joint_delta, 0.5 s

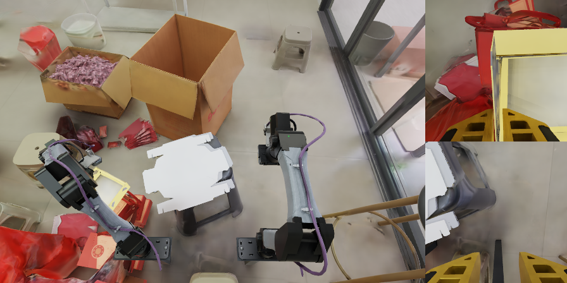R joints -1 77 77 -72 0 -1, 277 -237 708, 30 0 -95, 0 -100 0, 27. L joints 46 121 88 -58 0 72, 269 517 525, -1 0 -100, -43 -90 1, 3. Camera -113 -43 1435, 54 1 -84, 1 -100 -1

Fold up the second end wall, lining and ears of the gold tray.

R499502500500500497501 L523619505619501569497
